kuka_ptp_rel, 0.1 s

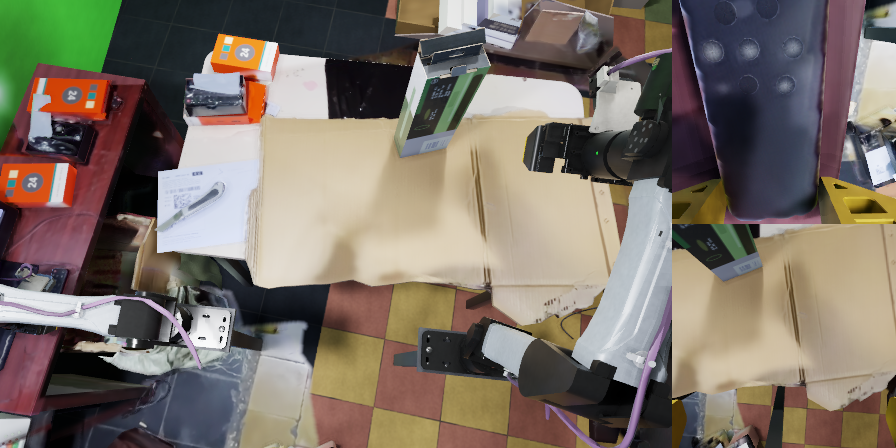R joints -13 78 97 -84 -6 -11, 274 -327 500, 44 1 -90, -2 -100 -2, 93. L joints 91 156 85 -22 0 95, -7 669 -20, 1 -4 -100, -6 -100 4, 39. Camera -43 -13 1088, 29 2 -96, 10 -100 1

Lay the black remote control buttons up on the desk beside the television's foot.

L: PTP_REL {A1 -0.05, A2 0.05, A3 0.00, A4 0.01, A5 0.00, A6 -0.04}
L: GRIP(28.1)
